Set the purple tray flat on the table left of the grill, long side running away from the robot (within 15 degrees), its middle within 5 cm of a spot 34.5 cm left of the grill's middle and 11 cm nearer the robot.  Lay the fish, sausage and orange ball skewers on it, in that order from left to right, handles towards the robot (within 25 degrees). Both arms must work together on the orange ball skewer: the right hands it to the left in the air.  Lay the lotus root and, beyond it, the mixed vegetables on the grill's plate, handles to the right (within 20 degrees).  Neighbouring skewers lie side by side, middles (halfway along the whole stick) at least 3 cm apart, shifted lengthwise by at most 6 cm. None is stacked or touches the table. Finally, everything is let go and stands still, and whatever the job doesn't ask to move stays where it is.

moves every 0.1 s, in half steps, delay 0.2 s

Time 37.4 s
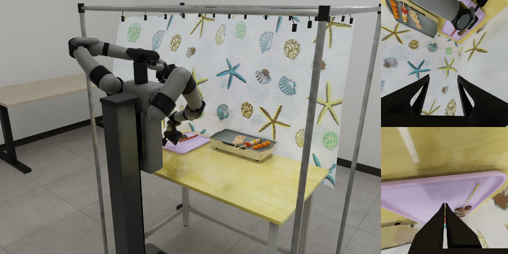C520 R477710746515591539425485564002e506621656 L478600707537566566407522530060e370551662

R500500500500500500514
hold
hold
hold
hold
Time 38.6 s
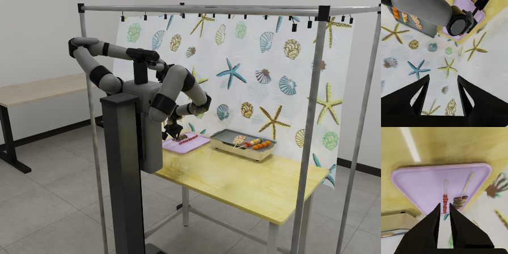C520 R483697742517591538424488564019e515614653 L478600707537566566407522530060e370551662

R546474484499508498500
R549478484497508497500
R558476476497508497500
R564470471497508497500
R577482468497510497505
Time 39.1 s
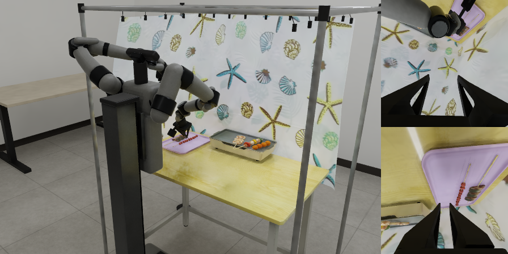C520 R495691736521591536427490567019e525607646 L478600707537566566407522530060e370551662

R575486468499508498505
R570488466499508498500
R569490468
R566494467500504500500
R568496466497504500500
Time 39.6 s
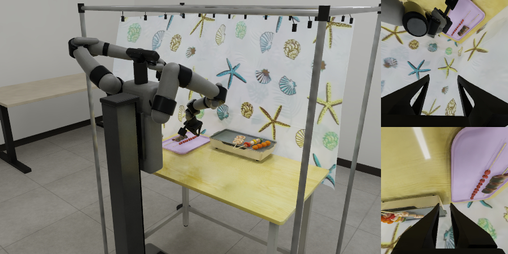C520 R513688729526590534431493572023e532601638 L478600707537566566407522530060e370551662

R541496477
R541496477500504500507
R551498471500504500507
R562498465
R550498475
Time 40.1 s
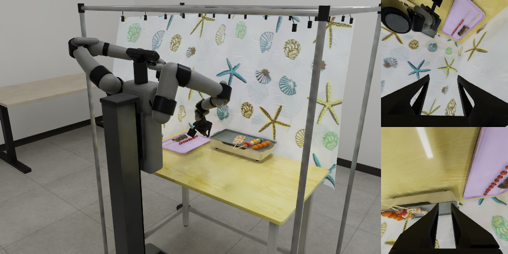C520 R526687723528590533432494573028e536597631 L478600707537566566407522530060e370551662

R548498477499504498500
R556498470499504498500
R565496466499504498500
R551498474
R548498477499504498507
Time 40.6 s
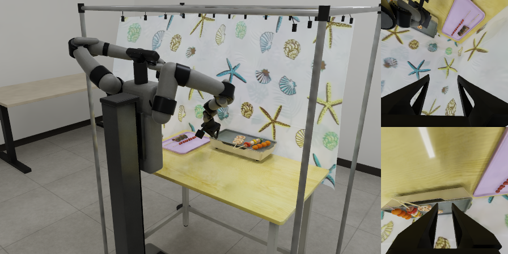C520 R539687716529590532434495575029e538594625 L478600707537566566407522530060e370551662

R554498472499502498507
R567494469
R554496475
R549494478500504497500
R555494476500504497500
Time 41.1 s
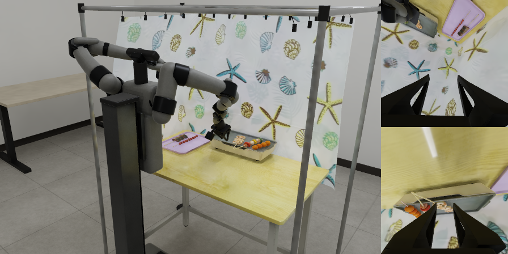C520 R554687708532590529437497577035e540592620 L478600707537566566407522530060e370551662

R566494470
R551494477
R549494478499504498507
R556492478499504498507
R564490477
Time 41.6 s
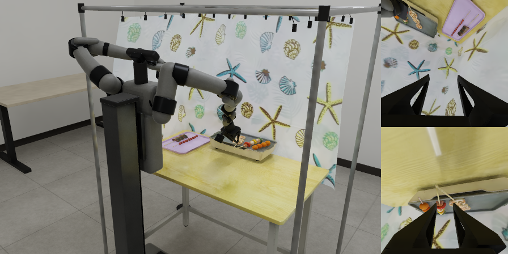C520 R566687702534590528438499578039e541591616 L478600707537566566407522530060e370551662

R545492482
R538496487
R534498491502502499500
R535498492
R523502494
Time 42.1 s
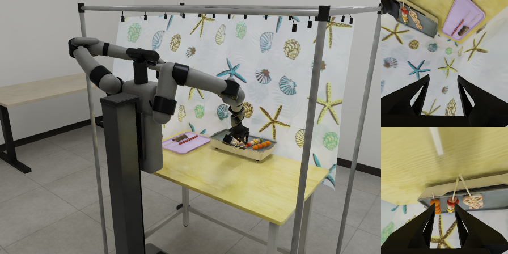C520 R577686698536589527439500579040e541590615 L478600707537566566407522530060e370551662

R522502495
R516498497
R513498497
R510500500
R512500498
